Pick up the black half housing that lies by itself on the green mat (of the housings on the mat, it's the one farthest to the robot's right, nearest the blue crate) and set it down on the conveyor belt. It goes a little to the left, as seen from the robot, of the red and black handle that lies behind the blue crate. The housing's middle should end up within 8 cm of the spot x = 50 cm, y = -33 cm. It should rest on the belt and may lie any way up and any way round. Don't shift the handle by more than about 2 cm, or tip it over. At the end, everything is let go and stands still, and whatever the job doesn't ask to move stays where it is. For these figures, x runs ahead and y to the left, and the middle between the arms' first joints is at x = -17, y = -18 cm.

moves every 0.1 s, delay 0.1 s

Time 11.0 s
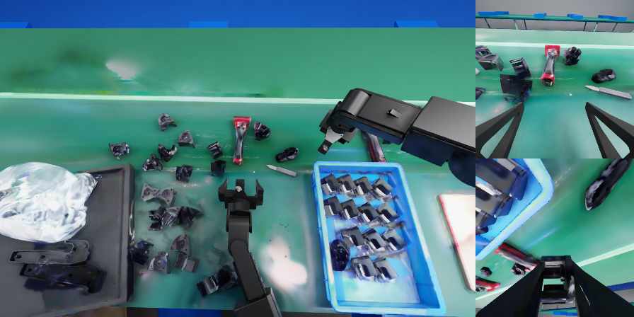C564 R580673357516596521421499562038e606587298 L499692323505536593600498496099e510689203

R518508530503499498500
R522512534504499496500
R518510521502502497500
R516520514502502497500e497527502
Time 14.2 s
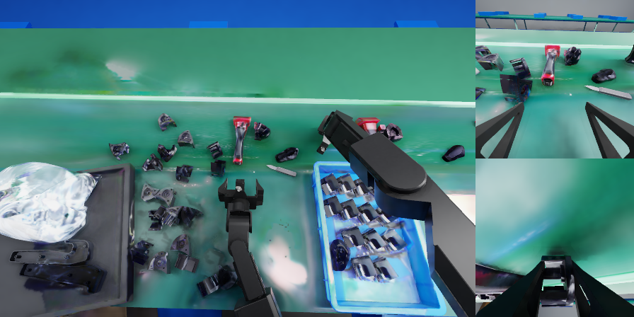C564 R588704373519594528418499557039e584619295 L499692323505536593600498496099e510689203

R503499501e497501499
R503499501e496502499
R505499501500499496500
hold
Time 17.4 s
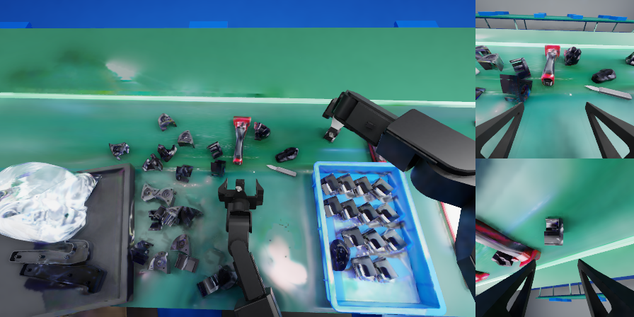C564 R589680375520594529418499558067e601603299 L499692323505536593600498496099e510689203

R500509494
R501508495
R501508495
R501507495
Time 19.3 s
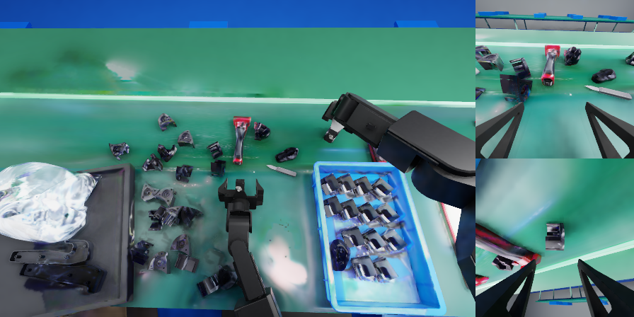C564 R588682373519594527418499558067e602603299 L499692323505536593600498496099e510689203

done
